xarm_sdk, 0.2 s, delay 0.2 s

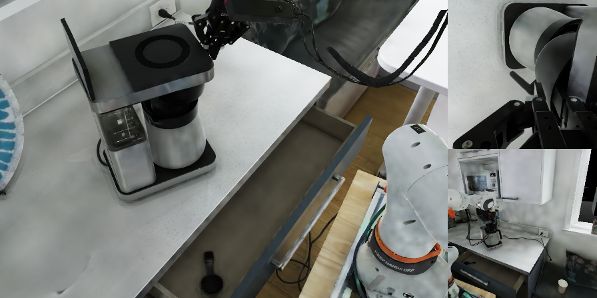R 513 -71 489, 26 22 -94, 50 80 33, 16. Camera 96 567 1057, 33 -56 -76, -86 -51 0
arm.set_servo_cartesian([513.1, -70.6, 488.8, 160.5, 5.6, 145.7])
arm.set_gripper_position(156)

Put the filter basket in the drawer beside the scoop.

arm.set_servo_cartesian([513.1, -71.8, 485.3, 159.9, 6.7, 144.1])
